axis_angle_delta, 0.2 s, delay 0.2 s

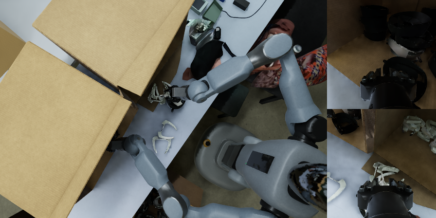R 603 -127 112, 51 13 -85, 45 -88 13, 32. L 810 302 45, 64 37 -67, 50 -87 0, 27. Camera 509 59 1258, 6 -9 -99, -89 -45 -1

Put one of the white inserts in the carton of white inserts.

right position: 0.6 0.4 -1.9; rotation: 0.24 0.88 0.41 6.0; gripper: 3.2
left position: -3.9 -1.8 5.2; rotation: 0.57 0.76 0.30 0.1; gripper: 2.8
